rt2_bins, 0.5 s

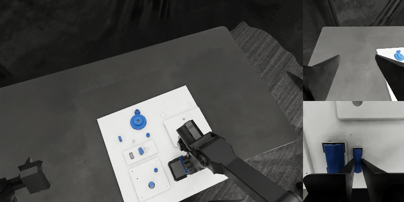R 235 -203 29, 6 0 -100, 3 -100 0, 11. L 353 245 280, 75 -2 -66, -2 -100 0, 72. Camera 169 -34 789, 40 -14 -90, -36 -93 -1

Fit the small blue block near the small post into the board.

0 128 126 145 128 127 127 182 137 58 88 133 148 93 179
